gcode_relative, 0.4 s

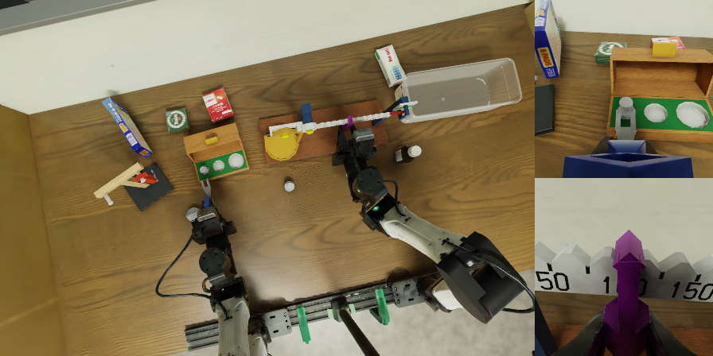R 480 -103 157, 98 -6 -17, -5 -100 2, 24. L 367 291 124, 94 10 -34, 10 -99 0, 14. Camera 330 135 935, 9 -1 -100, -22 -97 -1

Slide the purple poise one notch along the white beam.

T1 G91 G1 X0.0 Y0.0 Z0.4 A0.0 B0.0 C0.0 S36.5
T2 G91 G1 X0.0 Y0.0 Z0.0 A0.0 B0.0 C0.0 S0.0
